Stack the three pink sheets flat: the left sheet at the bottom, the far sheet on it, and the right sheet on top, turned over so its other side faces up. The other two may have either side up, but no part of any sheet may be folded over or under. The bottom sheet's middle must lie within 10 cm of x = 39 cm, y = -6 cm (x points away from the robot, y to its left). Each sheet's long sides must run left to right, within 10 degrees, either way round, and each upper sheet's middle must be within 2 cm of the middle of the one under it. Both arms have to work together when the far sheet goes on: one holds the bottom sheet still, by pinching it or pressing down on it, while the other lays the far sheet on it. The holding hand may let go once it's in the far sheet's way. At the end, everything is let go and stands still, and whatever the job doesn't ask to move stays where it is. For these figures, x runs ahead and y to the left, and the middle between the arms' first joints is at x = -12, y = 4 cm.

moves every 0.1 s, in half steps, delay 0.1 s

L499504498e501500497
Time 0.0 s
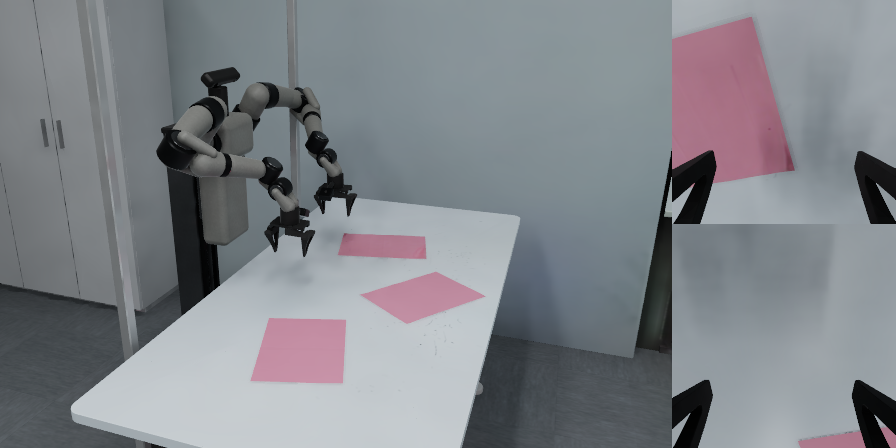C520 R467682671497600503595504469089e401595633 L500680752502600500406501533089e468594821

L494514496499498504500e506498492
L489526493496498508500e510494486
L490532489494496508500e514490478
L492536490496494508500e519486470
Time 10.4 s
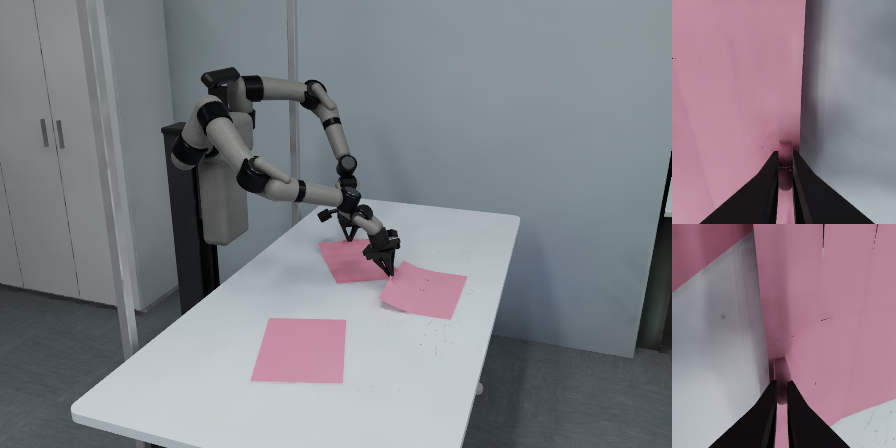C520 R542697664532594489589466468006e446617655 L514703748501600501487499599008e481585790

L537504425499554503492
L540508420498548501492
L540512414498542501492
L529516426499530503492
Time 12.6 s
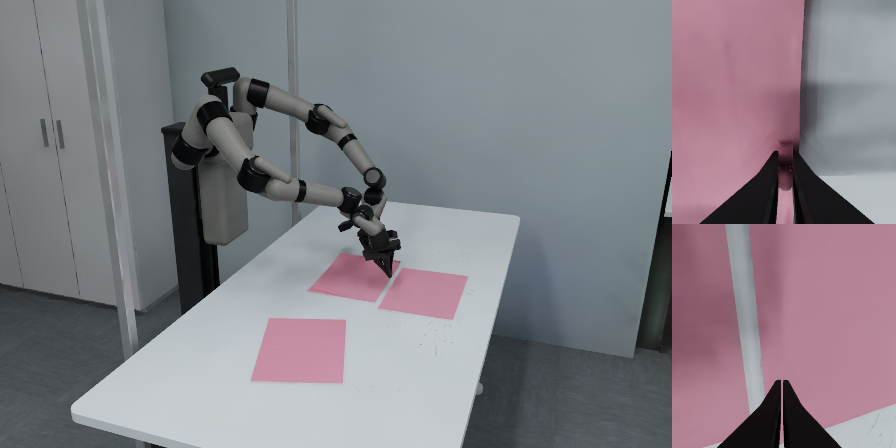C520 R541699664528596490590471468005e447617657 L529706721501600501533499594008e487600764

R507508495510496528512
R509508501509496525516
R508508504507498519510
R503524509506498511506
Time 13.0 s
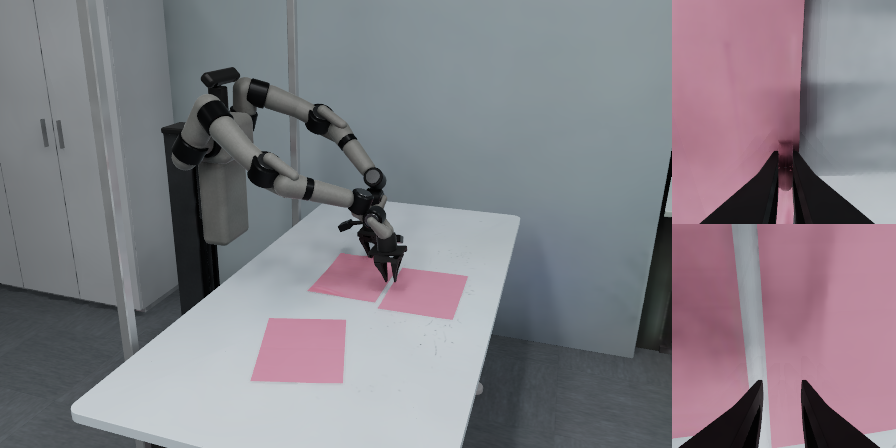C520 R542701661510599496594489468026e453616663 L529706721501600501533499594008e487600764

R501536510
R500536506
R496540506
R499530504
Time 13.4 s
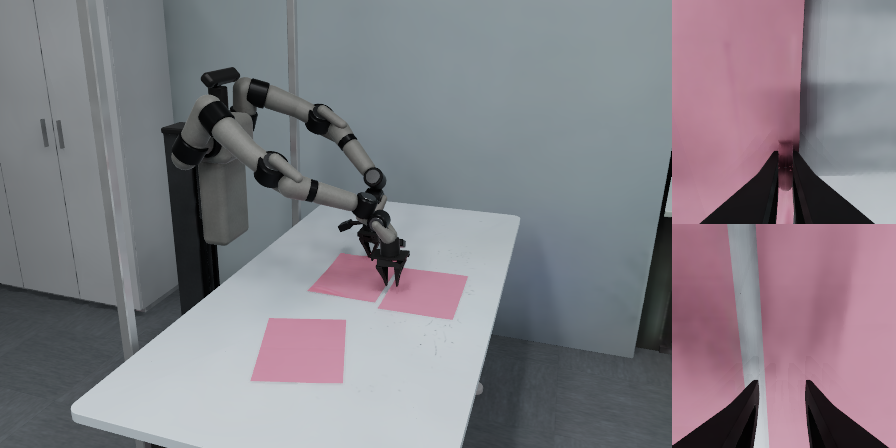C520 R542705662507600497595493468029e456617668 L529706721501600501533499594008e487600764

R502522506
R502516506499498498492
R499512503499500498492
R499508503499500498474
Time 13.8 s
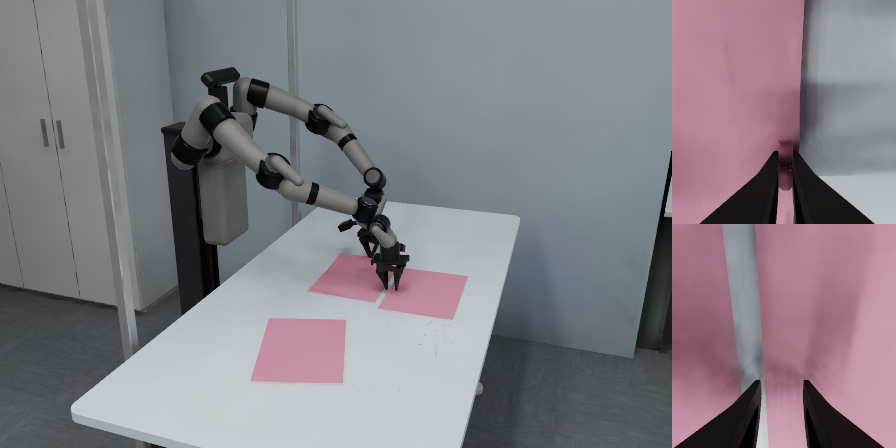C520 R542708662507600497595492469021e457619670 L529706721501600501533499594008e487600764

R500508500502500499479
R498508501502500499492
R498508501500500500492
R498506501500500500492
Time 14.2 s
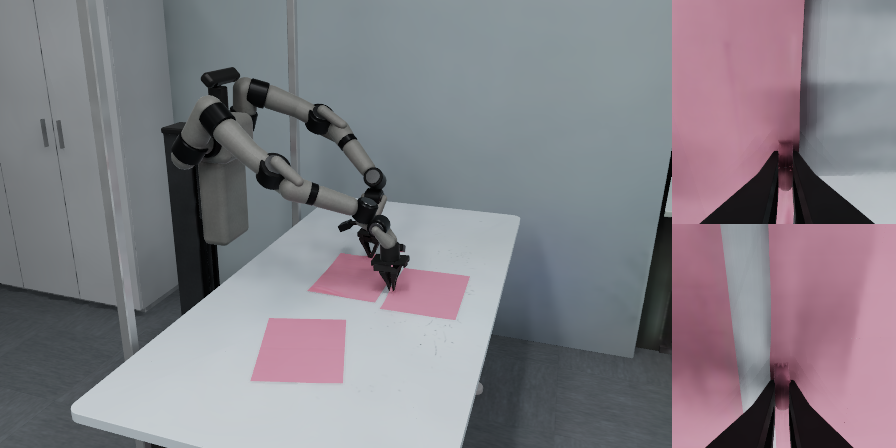C520 R542708662507600497595492469008e457619670 L529706721501600501533499594008e487600764

R500480500
R500454500
R501438497
R505424490
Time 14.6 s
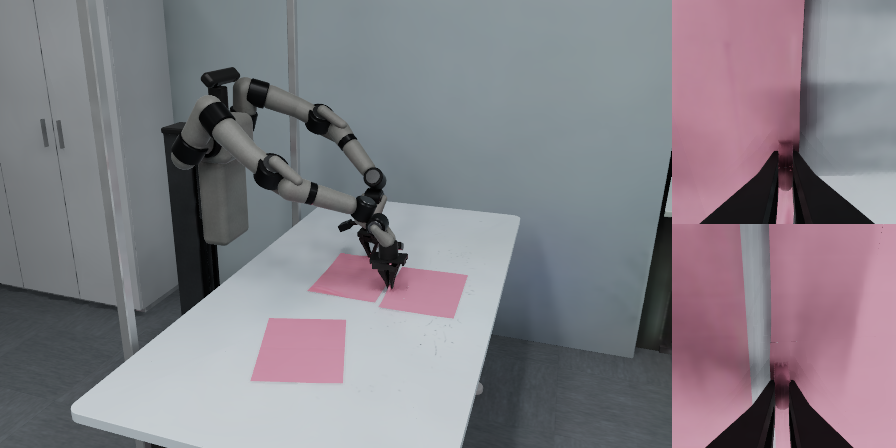C520 R542705664507600498595493470008e456618668 L529706721501600501533499594008e487600764

R501452491
R498482494
R496498495
R495500498
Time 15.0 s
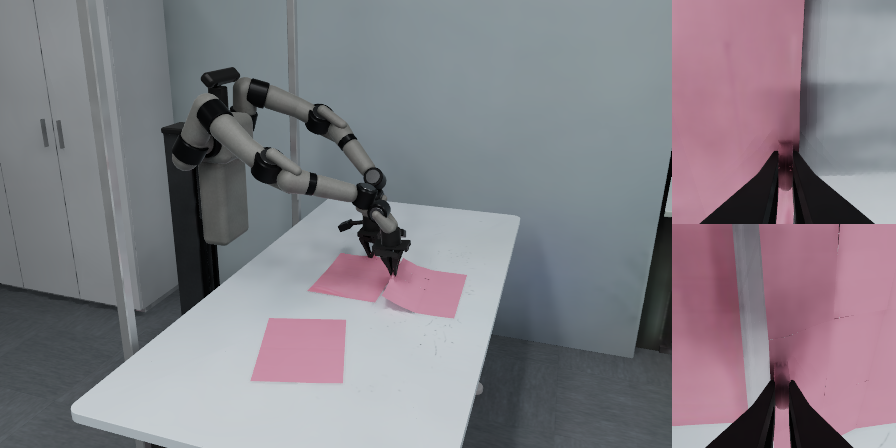C520 R543696663509600497595490470008e455613665 L529706721501600501533499594008e487600764

R495500498
R495502498
hold
hold
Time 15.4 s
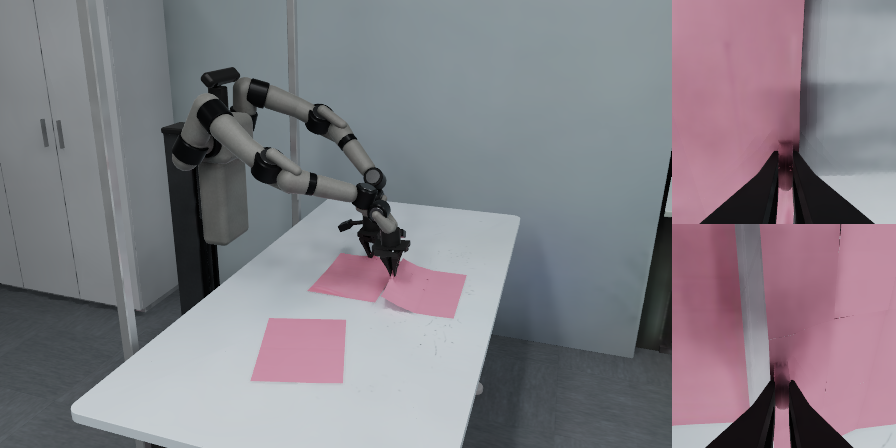C520 R543697663508600497595491470008e455613665 L529706721501600501533499594008e487600764

hold
hold
hold
R476500504
R452500508
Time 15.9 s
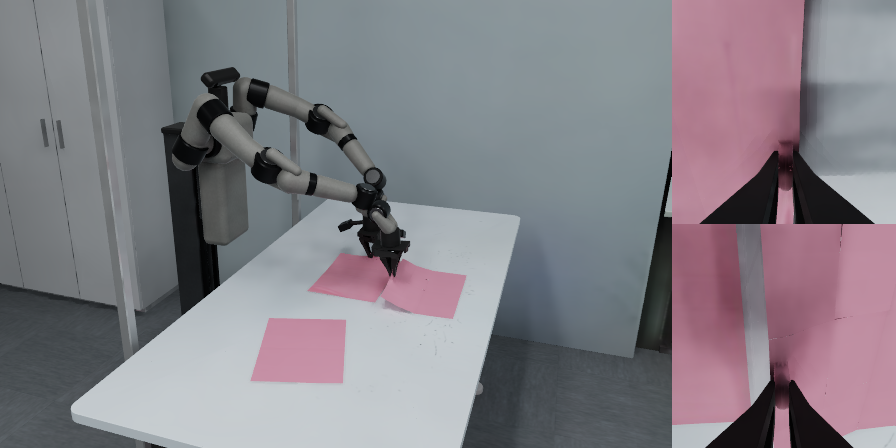C520 R542697663507600498595492469008e453613663 L529706721501600501533499594008e487600764

R423498510501502502492
R408494505
R400492512498502501492
R400492516499502503492
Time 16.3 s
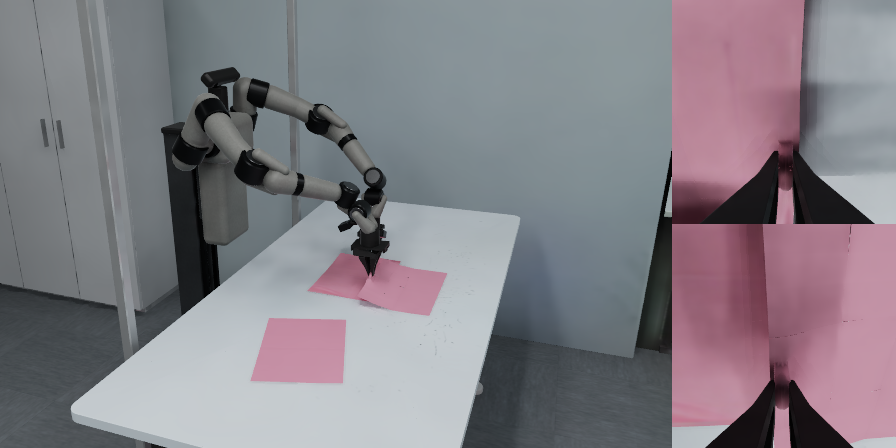C520 R524698668504600499595496468008e444611653 L529706721501600501533499594008e487600764

R400492524
R401492526500502500492
R409502524
R418508520501502502492
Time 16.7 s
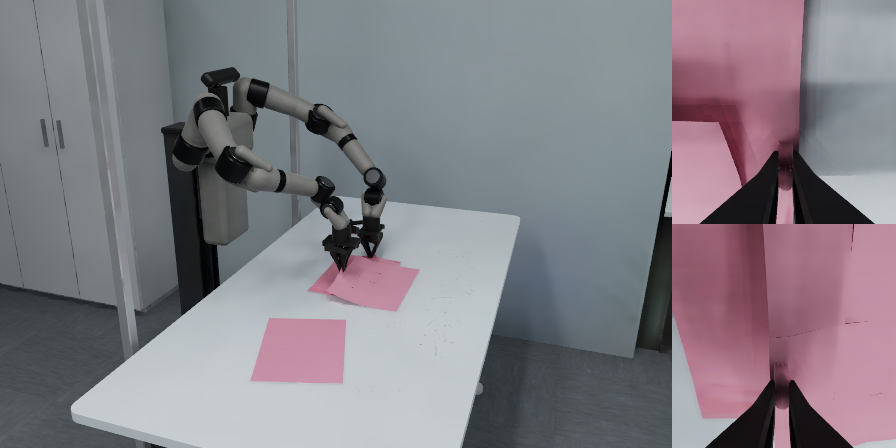C520 R503698674501600500594499467008e434607644 L529706721501600501533499594008e487600764

R433518521 L500498500500500500514
R440528523501502502492 L500494500500500500512
R461526522 L498488501500500500514
R479518524 L501484502500500500505
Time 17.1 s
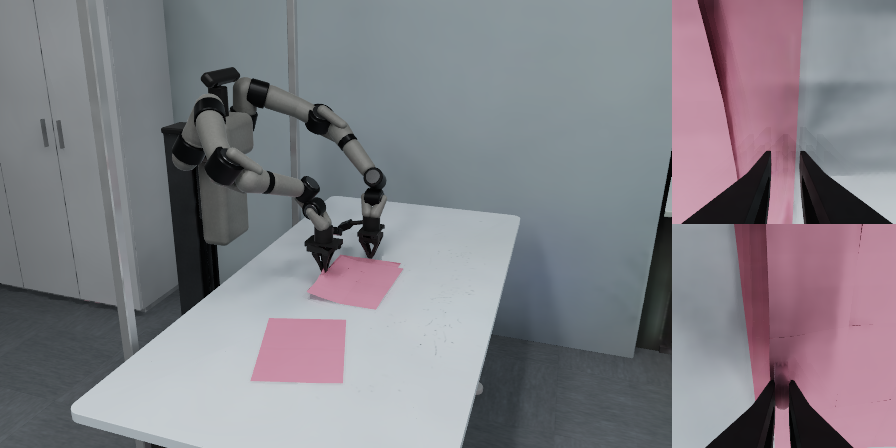C520 R491701678499600500594500465008e429608641 L529706721500600501533499594019e487599765

R500510523 L506468517
R504508528 L513456536
R504508530 L526438569
R506508528 L536430589
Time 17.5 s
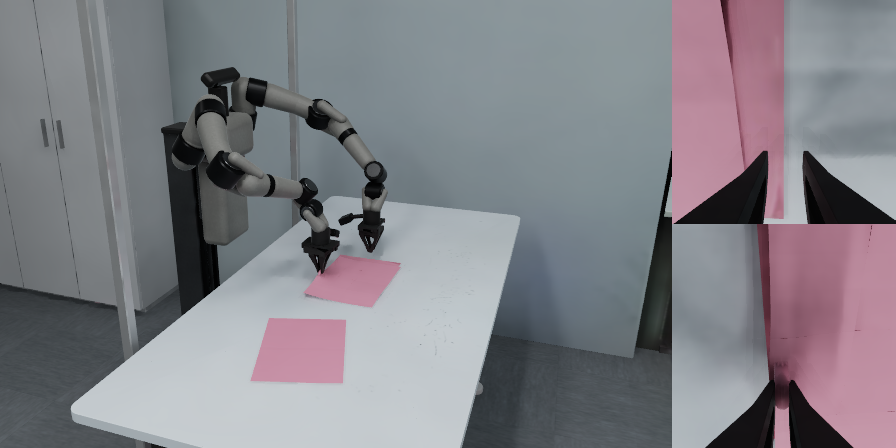C520 R489703682499600500594501465008e430611642 L530700725500600500534500594022e486595768

R506508528 L541430604
R507508527 L542434606
R509508525 L529450583
R509508525 L522460562
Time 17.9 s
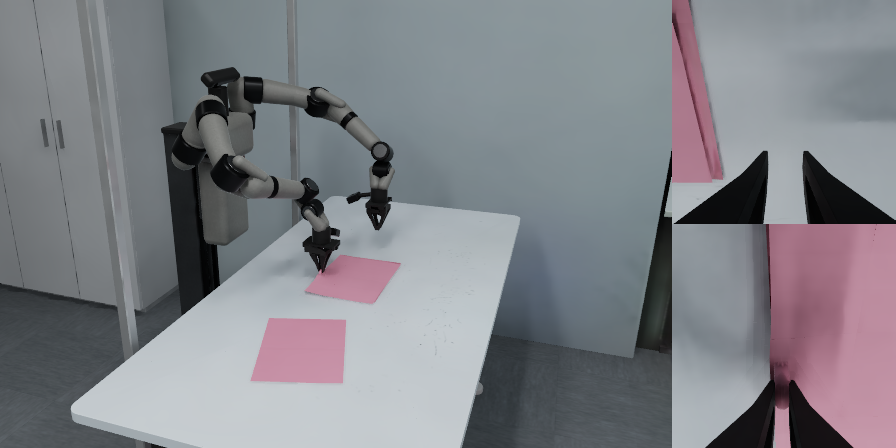C520 R490704686499600500594501465008e432613644 L537688743500600500534500594022e485587776

R508506516 L514478533
R505502509 L507490514
R504500501 L502496506
R504500501 L501498504
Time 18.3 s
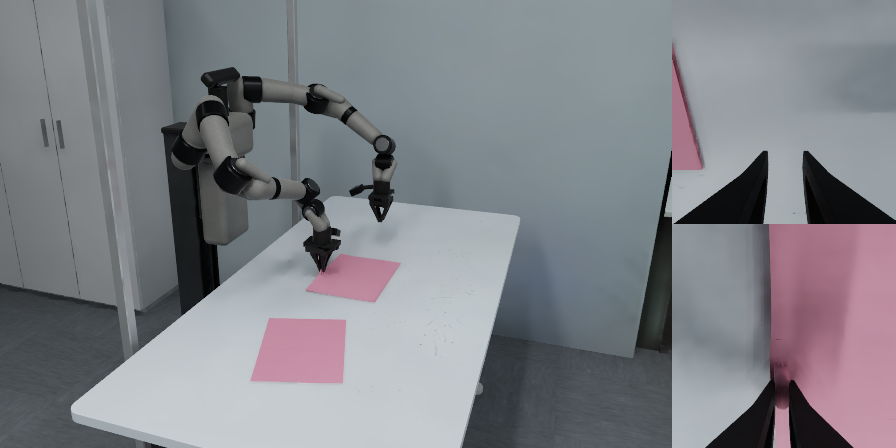C520 R490705689499600500594501465008e433615645 L539684749500600500533500594022e484585779

R505500502 L501498504
R505500502 L501498504
hold
hold
hold
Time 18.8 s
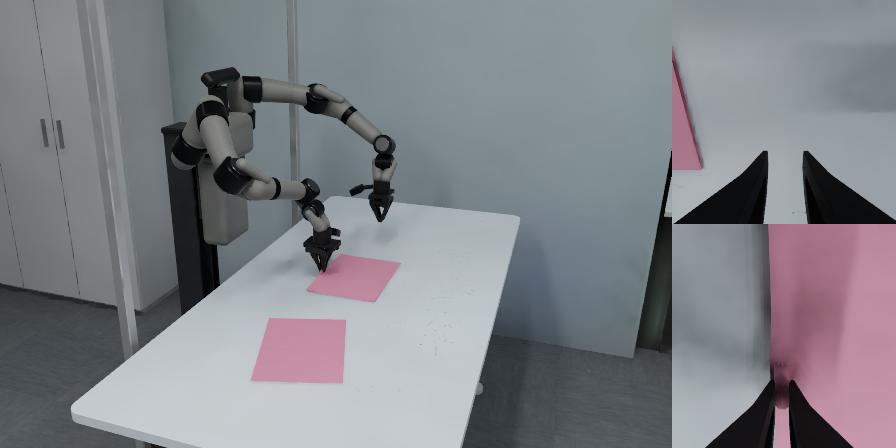C520 R490705689500600500594500465008e433615645 L539684749500600500533500594022e484585779

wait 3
R502496499500500500514
R502494499500500500512
R499488498500500500520
R499484498500500500511
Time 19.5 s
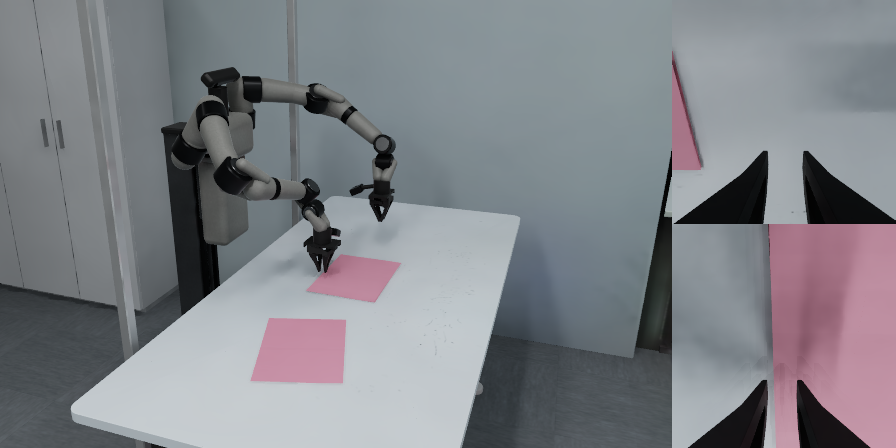C520 R490705689500600500594500465020e433614645 L539684749500600500533499594022e484585779

R495462493501500502507
R495442480
R486444435498496501500
R474462397500492500500
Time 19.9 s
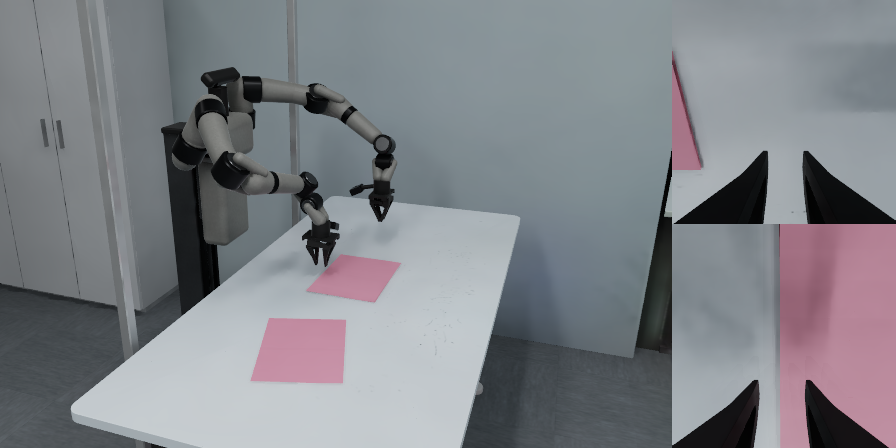C520 R489698688500600501594501467029e430610643 L539684749500600500533499594022e484585779

R461486365498492501500
R456498357496492501500
R454500364499490503500
R457498358498490501500
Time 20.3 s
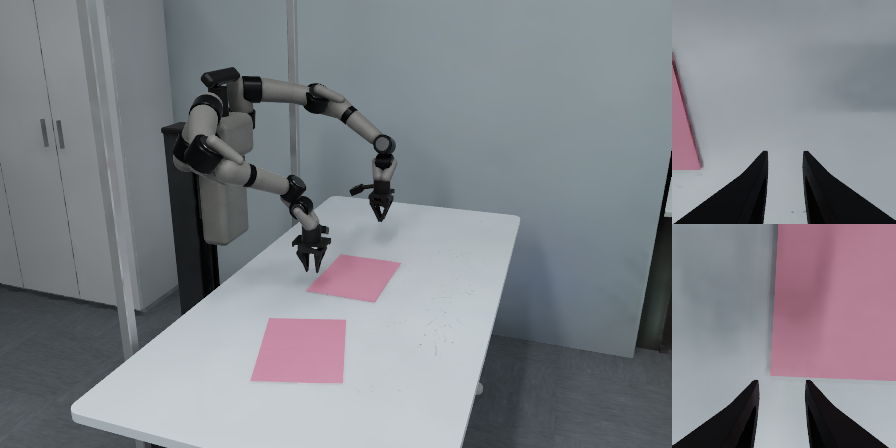C520 R483696665500600502596500474029e416598636 L539684749500600500533499594022e484585779

R456498357496490501500
R453500360497490503500
R454500364499490503500
R456500363498490501500
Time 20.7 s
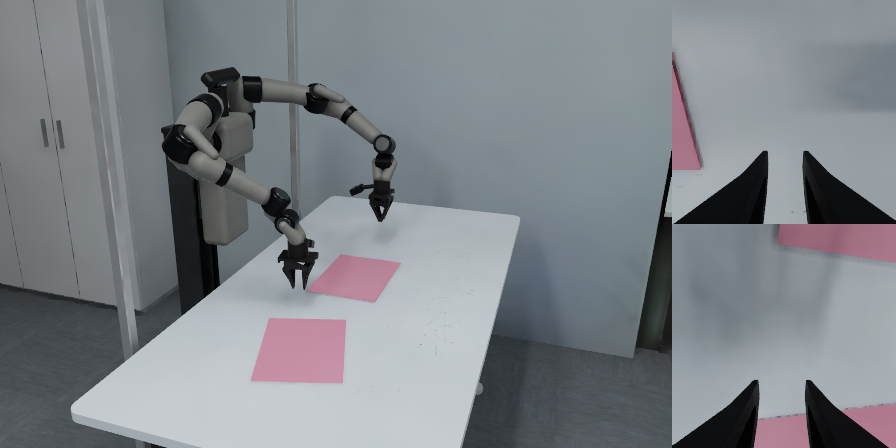C520 R475696638500600501598500482029e403591635 L539684749500600500533499594022e484585779

R451504367499490503500
R448506370499490503500
R450504369499490503500
R452504370499490503500
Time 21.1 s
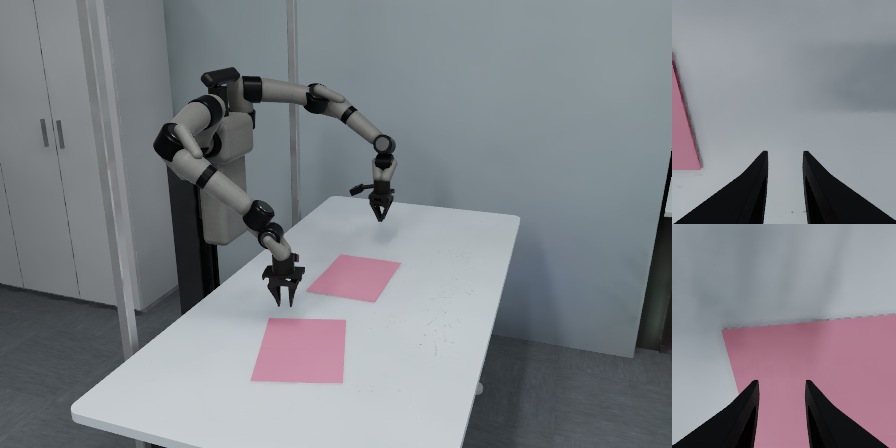C520 R467696612501600500599499489029e399591634 L539684749500600501533499594022e484585779

R453506379499490503500
R457510390501490502500
R472510427503490501500
R481510452501492502500
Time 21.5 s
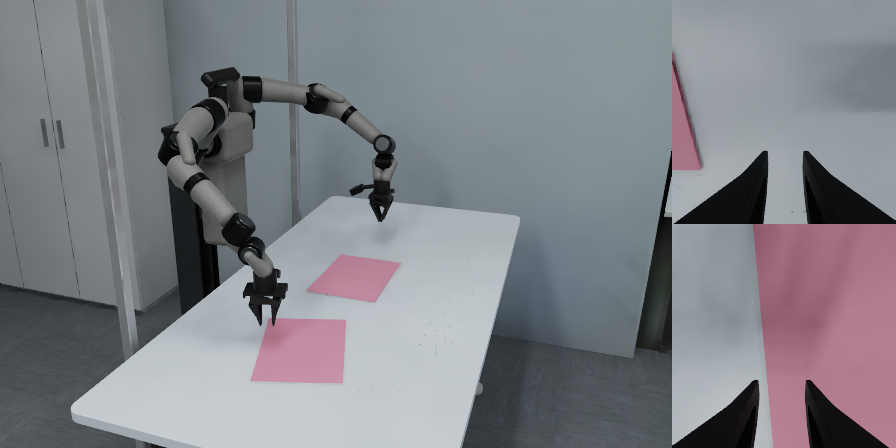C520 R458696587500600499600500495029e402596632 L539684749500600501533499594022e484585779

R494508483503494501500
R501504497
hold
hold
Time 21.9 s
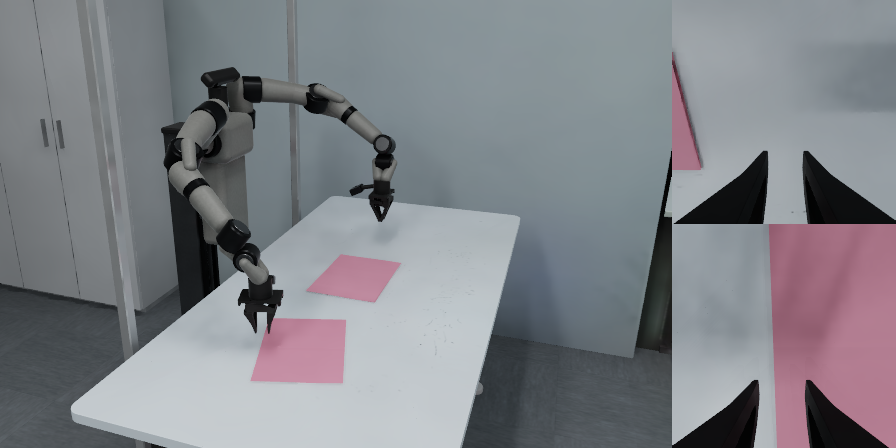C520 R457697582500600500600500497029e405600632 L539684749500600501533499594022e484585779

hold
hold
hold
hold
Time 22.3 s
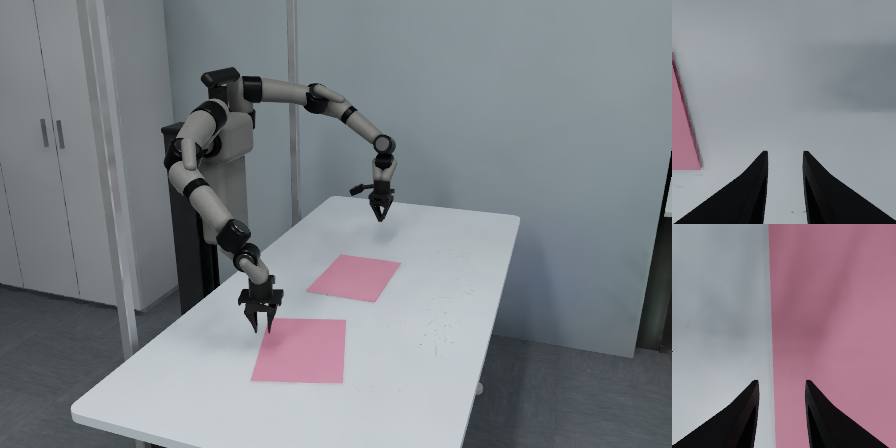C520 R457697583500600500600500497029e405600632 L539684749500600501533499594022e484585779

R500522500
R500546500
R500556506
R500550513
R505532507
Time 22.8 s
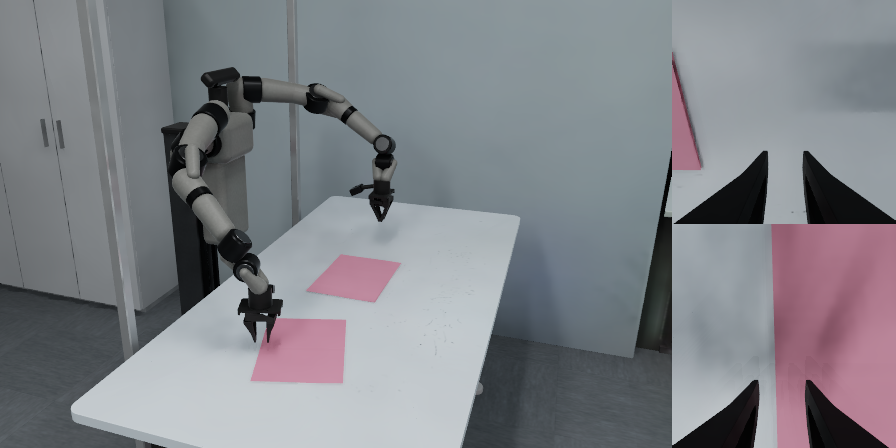C520 R456705582499600500600501497029e407604632 L539684749500600501533499594022e484585779

R504522501
R503512501499500498471
R501506504500500500471
R503500501500500500484
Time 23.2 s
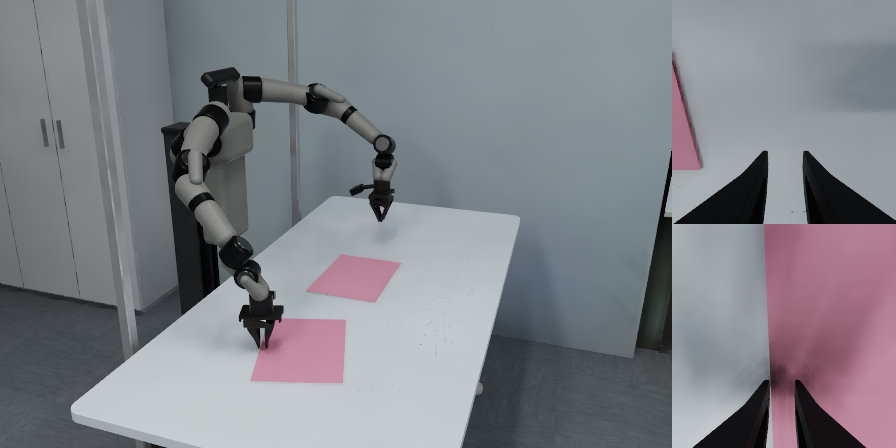C520 R457708582499600500600501497012e409607632 L539684749500600501533499594022e484585779

R501500502500500500492
R503502501500500500492
R500500500500500500492
R503488501
R504476499
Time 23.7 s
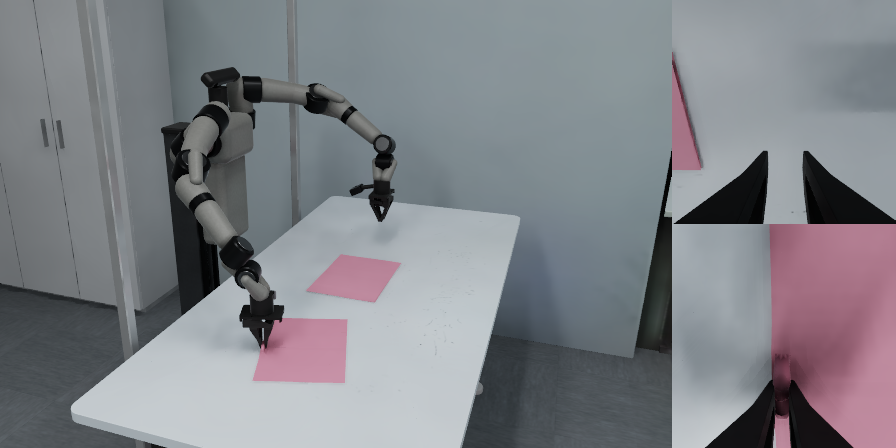C520 R457708583499600500600501498008e409607632 L539684749500600501533499594022e484585779

R502468499
R505460496
R504472494
R501488497
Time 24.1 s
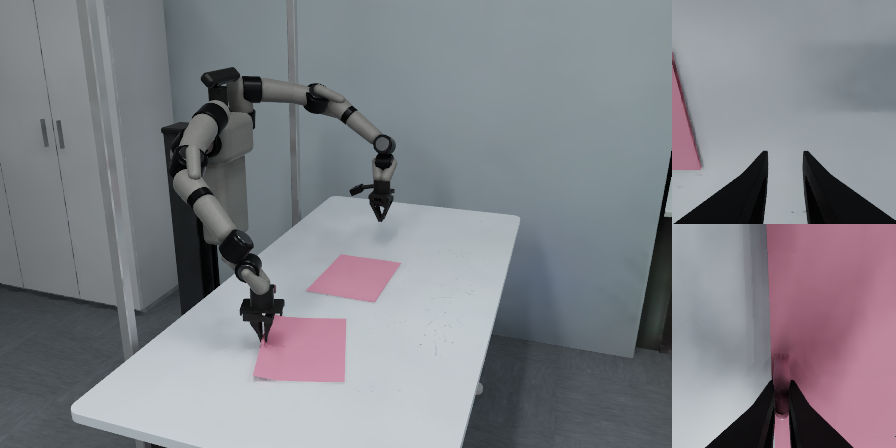C520 R457704583499600500600501498008e407604632 L539684749500600501533499594022e484585779

hold
hold
R501476504500504500492
R505452509501506502492
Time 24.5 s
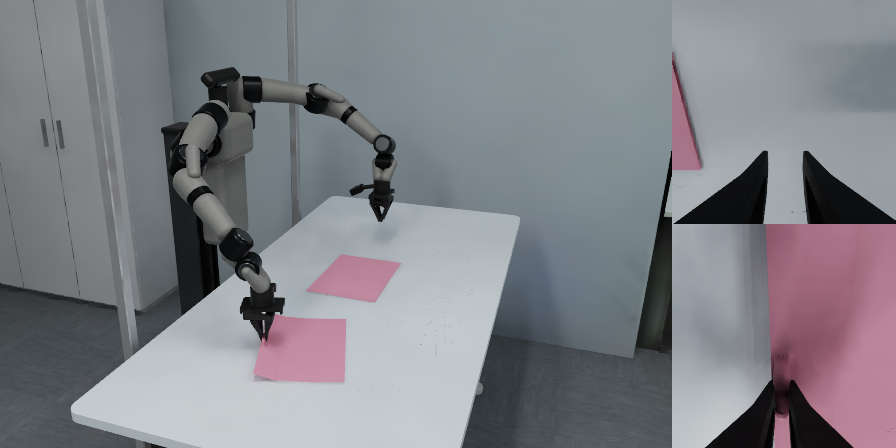C520 R457703583499600500600501498008e407602632 L539684749500600501533499594022e484585779

R516410509499508503492
R520382510498510501492
R524366515498510501492
R518362515499512503492
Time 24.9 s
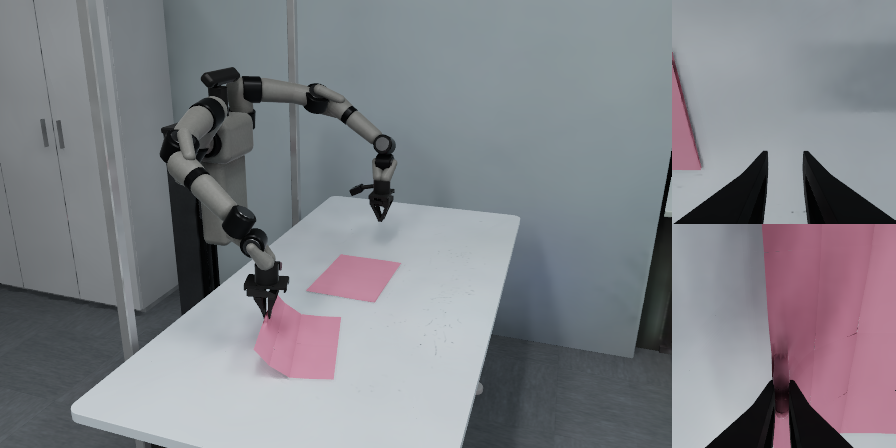C520 R460686587496600501600504493008e402593633 L539684749500600501533499594022e484585779

R519366523499512503492
R518366528501510502492
R517384555501510504492
R517400579499512504492
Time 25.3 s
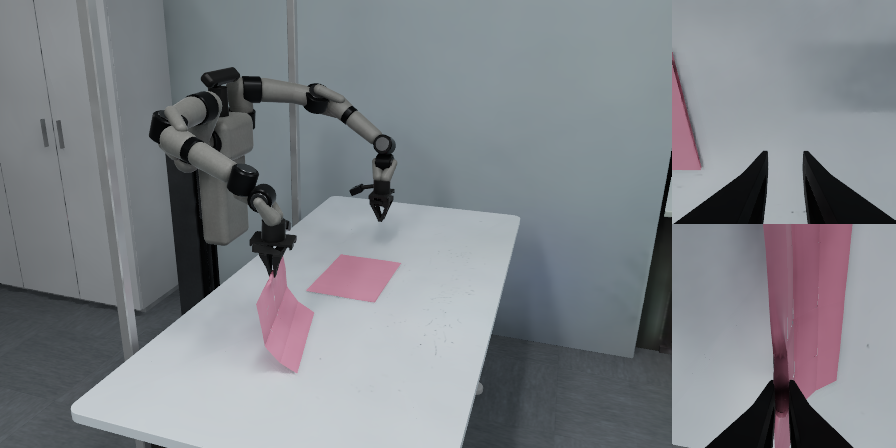C520 R464661593494600502599507485008e395581636 L539684749500600501533499594022e484585779

R513438608501510504492
R509464622501508502492
R500488627501508504492
R500498627501508504492
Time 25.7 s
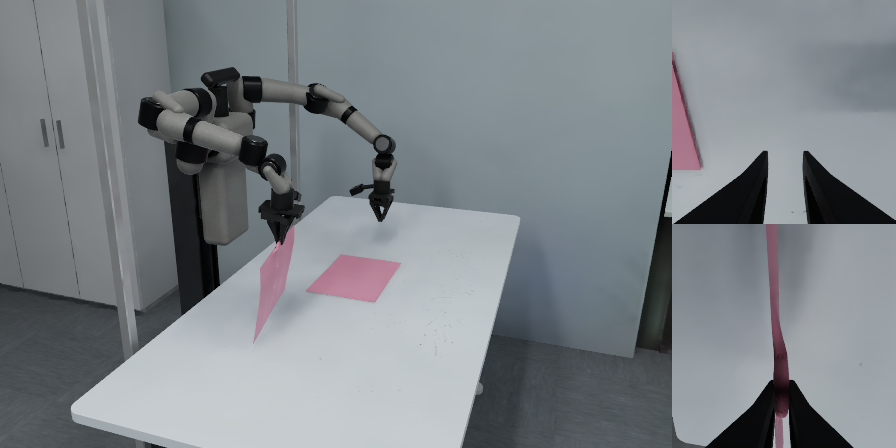C520 R466651615491600503597510479008e388573640 L539684749500600501533499594022e484585779

R504500626501506504492
R505500628499506503492
R508502631499506503492
R511502634501504502492
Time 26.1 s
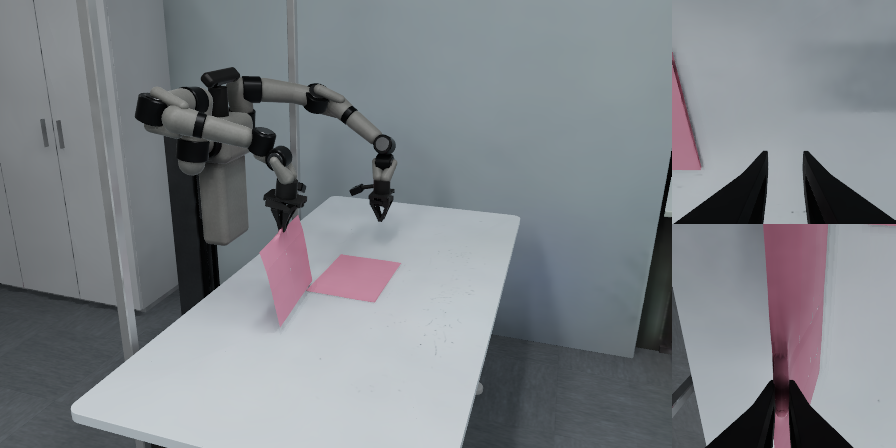C520 R465652641486599504595514473008e387571642 L539684749500600501533499594022e484585779

R510504632501504502492
R507506633501506502492
R511506634501504502492
R517506634501504504492
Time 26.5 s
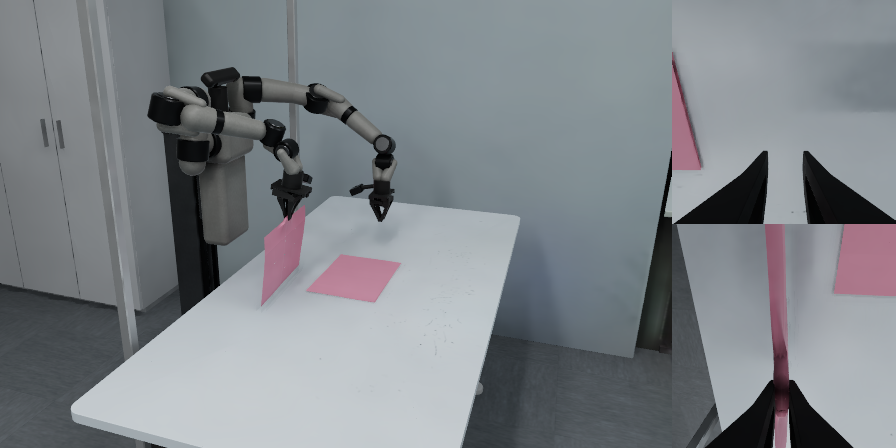C520 R466653667484599505593517468008e397571642 L539684749500600501533499594022e484585779

R553508619499502496492
R580514606497500491492
R602520579498498488492
R618518558497498486492
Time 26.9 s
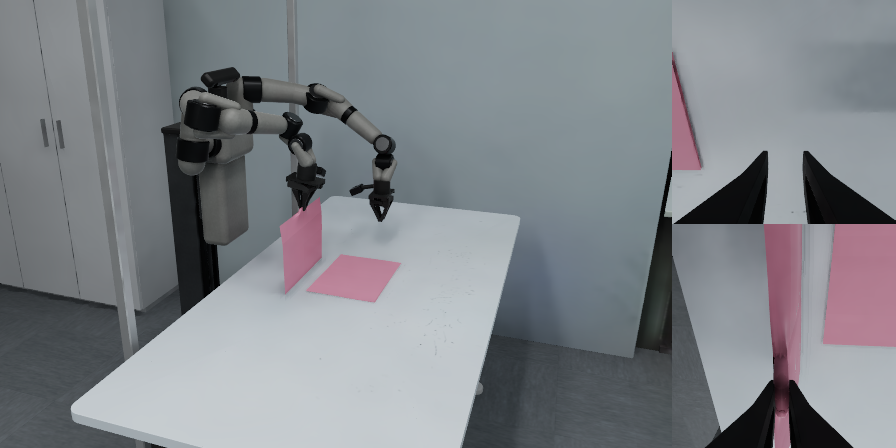C520 R478654688488599504593512465008e419576644 L539684749500600501533499594022e484585779

R624530522493500481492
R625542499492498477492
R612562482493498481492
R607574473496498482492
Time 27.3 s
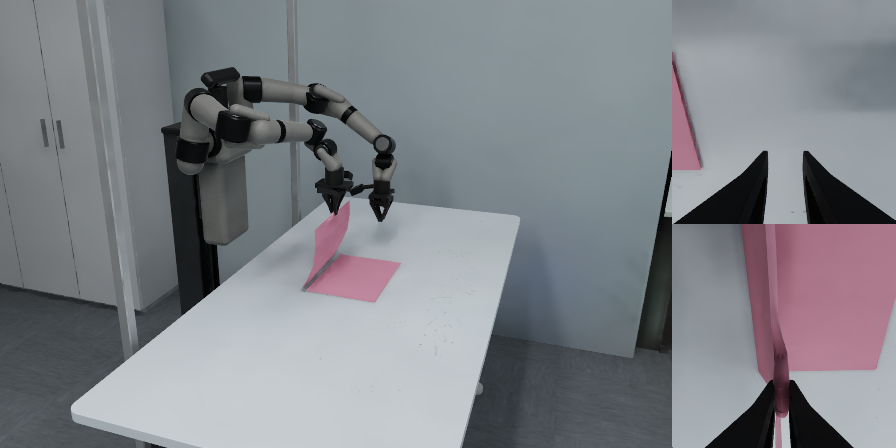C520 R505662690502600498594497465008e437586650 L539684749500600501533499594022e484585779

R595586475497498484492
R589596475496500489492
R580600480497498491492
R576598486499498490492
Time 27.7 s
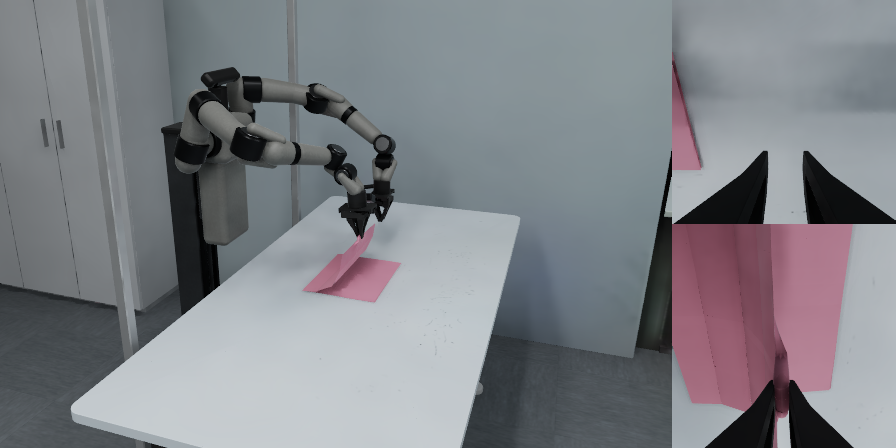C520 R521678683510599495593489465008e444597654 L539684749500600501533499594022e484585779

R561582491500498494492
R549570493501498496492
R544560497
R542558494501498496492
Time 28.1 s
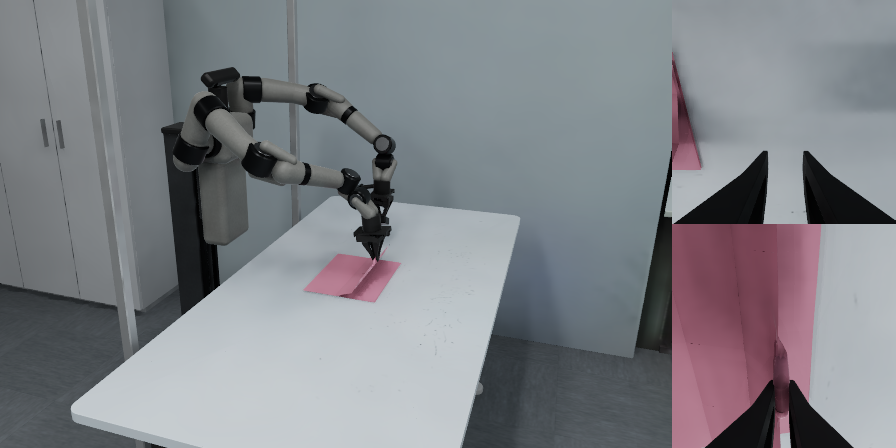C520 R533693680513599494593486466008e450609660 L539684749500600501533499594022e484585779

R537556496
R533552497501500496492
R520530503
R509512507
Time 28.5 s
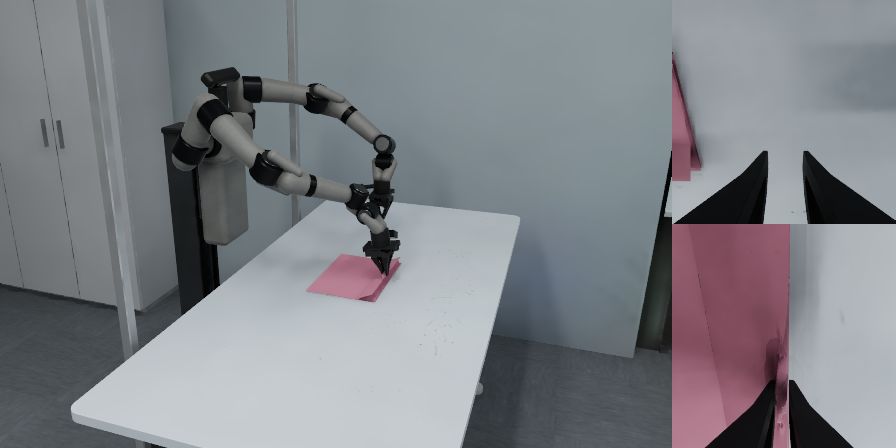C520 R539704677515599494592484465008e454615666 L539684749500600501533499594022e484585779

R506500506
R508498504
R506498500
R506498500
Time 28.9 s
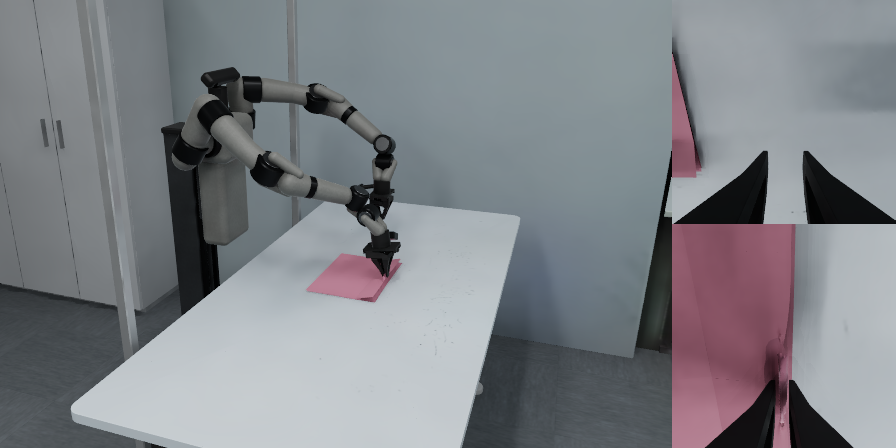C520 R539704678515599494592484465008e454616666 L539684749500600501533499594022e484585779

hold
hold
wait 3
R500498500500500500514
R500494500500500500512
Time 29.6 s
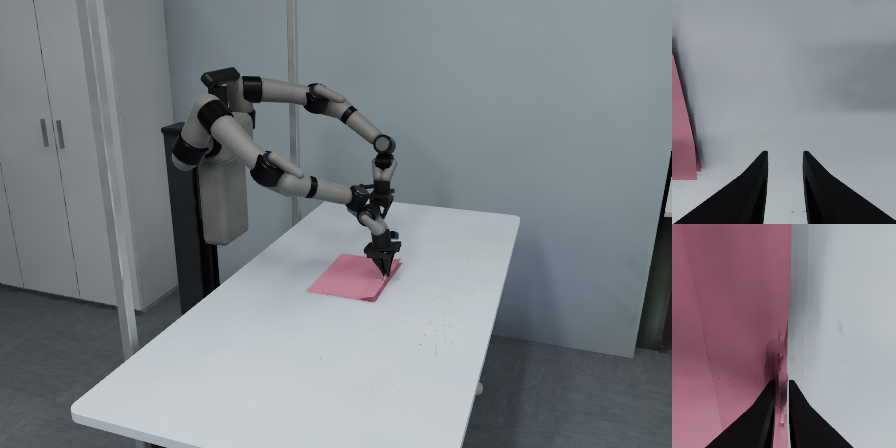C520 R540704678516599494592483466009e454616666 L539684749500600501533499594022e484585779

R500488500500500500520
R500484500500500500511
R493466498501500502507
R488444491
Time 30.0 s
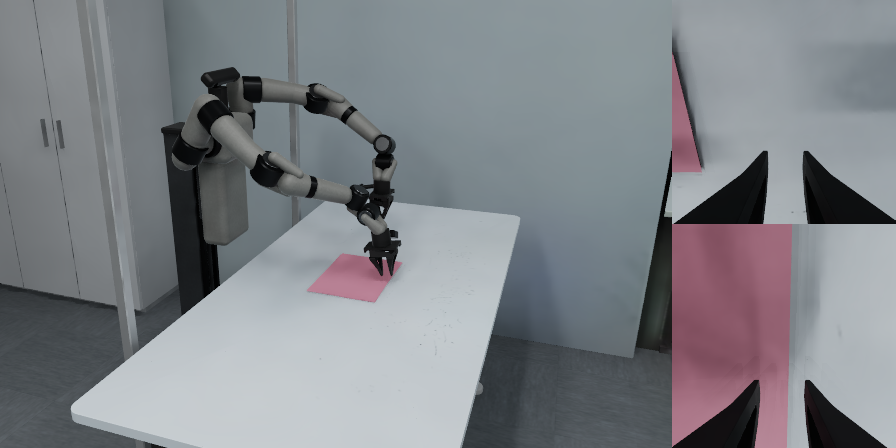C520 R540703679516599495593483467028e453615665 L539684749500600501533499594022e484585779

R466424470498502501507
R443422452499502503507
R418434425497504503514
R407444410497506503511
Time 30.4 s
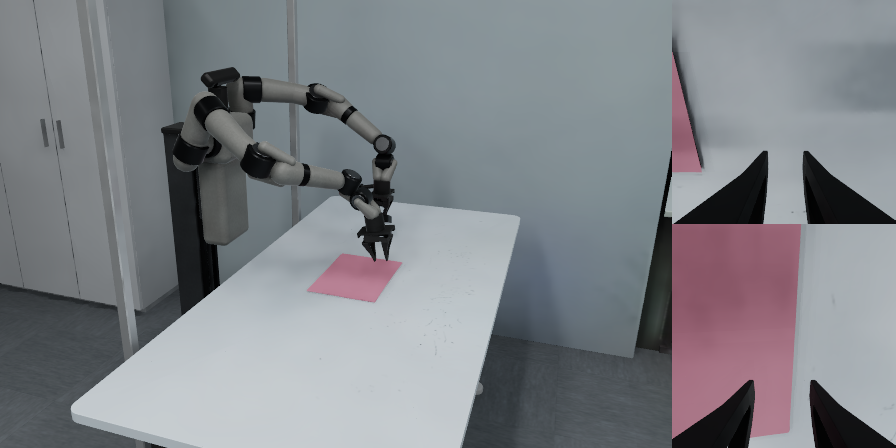C520 R533689676517598496593482468037e447607656 L539684749500600501533499594022e484585779

R404452413497506503516
R409452417498504501511
R431458435498504501510
R447468451498502501505
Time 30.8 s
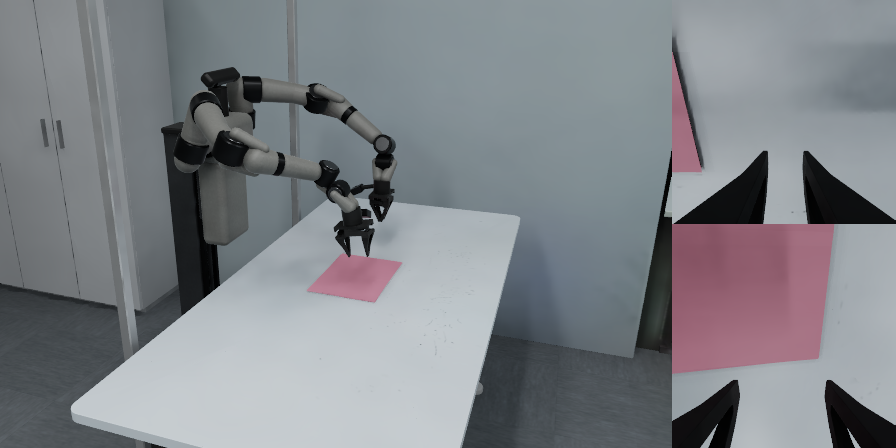C520 R516680661516599495593483466055e432596644 L539684749500600501533499594022e484585779

R469484479
R485494499
R495500504
R496500506
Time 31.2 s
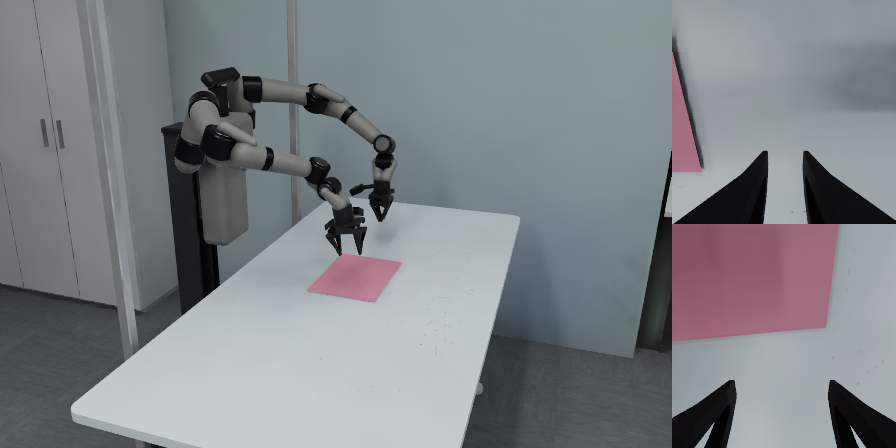C520 R511677656516598493592482466058e426592641 L539684749500600501533499594022e484585779

R495500504
R495500504
R497500503
hold
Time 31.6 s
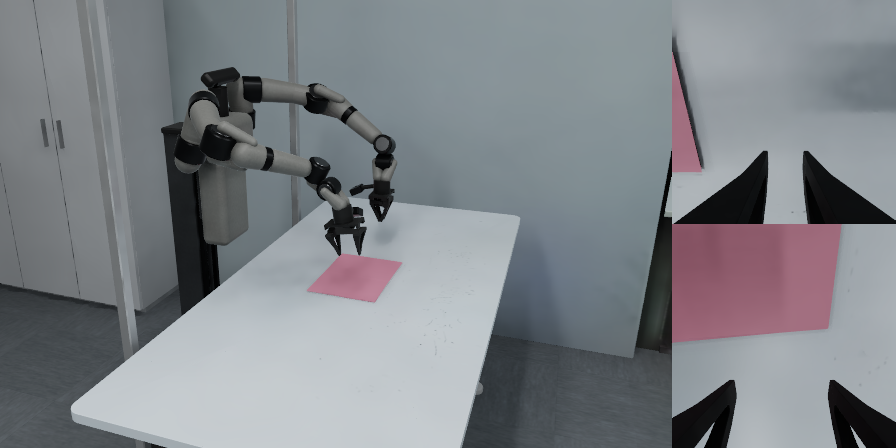C520 R511677656516599494593483466058e426592641 L539684749500600501533499594022e484585779

hold
hold
hold
hold
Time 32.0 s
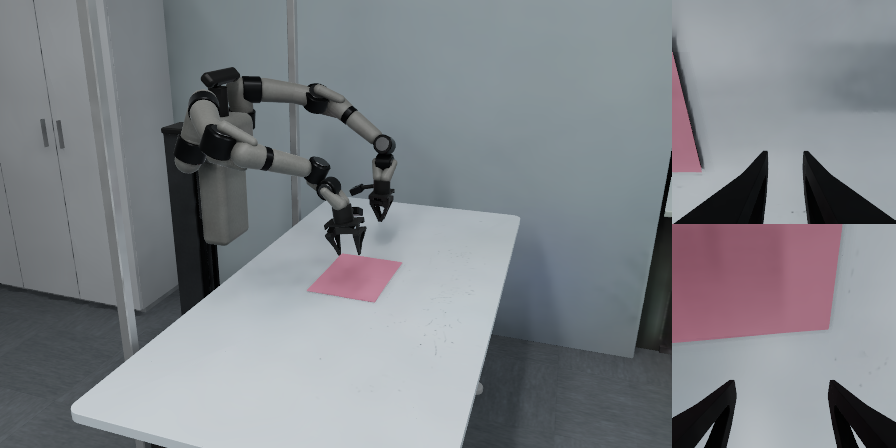C520 R511677657516599494593483466058e426592641 L539684749500600501533499594022e484585779

hold
hold
hold
hold
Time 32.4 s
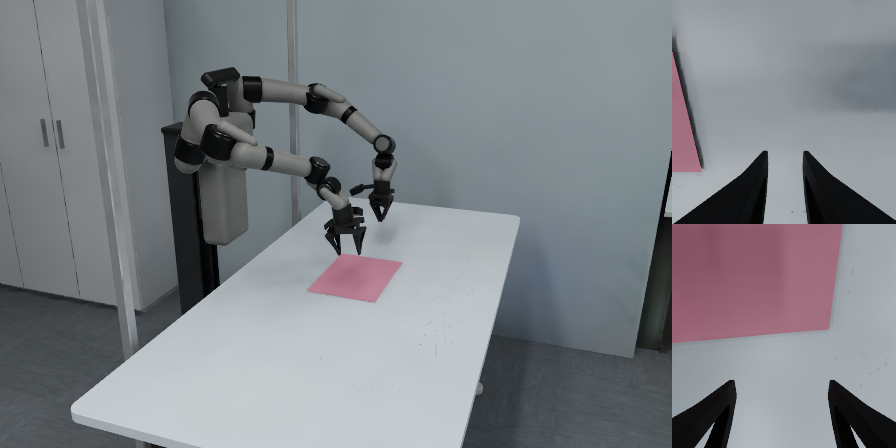C520 R511677657516599494593483466058e426592641 L539684749500600501533499594022e484585779

hold
hold
hold
hold
